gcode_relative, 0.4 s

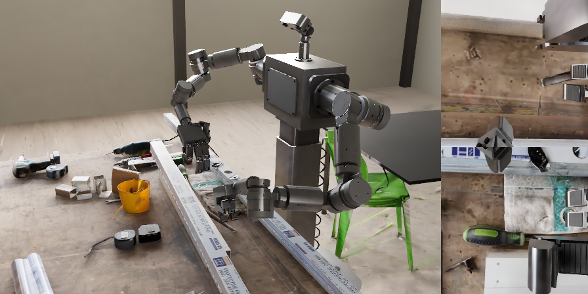R 348 -202 89, -26 -20 -95, -50 -81 31, 91, tips -59 -43 148, -87 -147 147, -64 -167 144, -6 -90 63. L 362 284 57, -28 34 -90, 46 -77 -43, 94, tips -60 64 141, -78 164 130, -62 200 127, -11 105 33. Camera 943 1678 861, -32 -88 -34, -94 34 0

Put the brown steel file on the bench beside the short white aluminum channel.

T1 G91 G1 X0.0 Y0.0 Z0.0 A0.0 B0.0 C0.0 S92.5
T2 G91 G1 X2.6 Y-18.6 Z1.5 A0.0 B0.3 C1.0 S94.5
